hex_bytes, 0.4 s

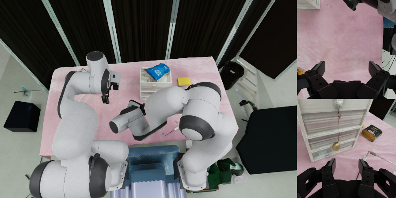R 2 1048 513, 52 57 63, 83 -17 -52, 46. L -223 900 511, -1 100 -2, -1 -2 -100, 85. Camera 1210, 1 88 48, 100 -1 0

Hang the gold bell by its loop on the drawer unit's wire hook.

done
